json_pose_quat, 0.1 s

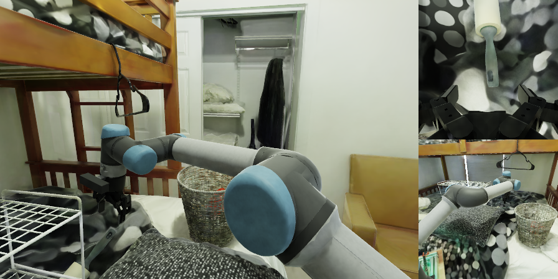R 789 465 203, 15 12 -98, 82 55 19, 85. Camera 54 511 592, 85 -49 -20, -50 -87 -1
{"arm": {"position": [0.789, 0.465, 0.203], "rotation": [0.037, 0.468, 0.879, 0.086], "gripper": 0.085}}

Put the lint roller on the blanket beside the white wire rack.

{"arm": {"position": [0.786, 0.466, 0.205], "rotation": [0.038, 0.467, 0.879, 0.087]}}
